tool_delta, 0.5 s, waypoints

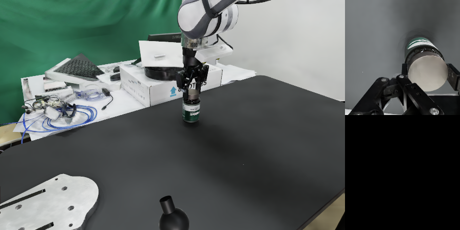R 70 350 776, 0 100 0, -76 0 -66, 55. Camera 471, 0 49 87, 100 0 0

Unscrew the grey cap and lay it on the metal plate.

R497499515500500496459
